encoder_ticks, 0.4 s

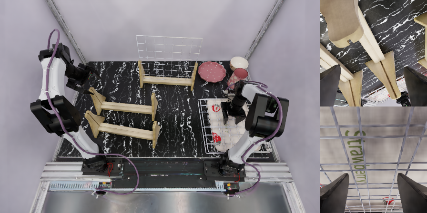R joints -13 104 66 -56 1 -15, 253 -375 29, -7 0 -100, 3 -100 0, 61. L joints 18 103 105 -79 14 -48, 352 357 210, 28 -16 -95, 86 -39 32, 82. Camera -142 -5 854, 51 3 -86, 4 -100 -1
1900,3233,2794,1408,2063,1879,61,2258,3224,3243,1144,2211,1499,82

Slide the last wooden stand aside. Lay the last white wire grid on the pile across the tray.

1990,3160,2855,1405,2076,1963,61,2177,3123,3129,1269,2155,1520,75
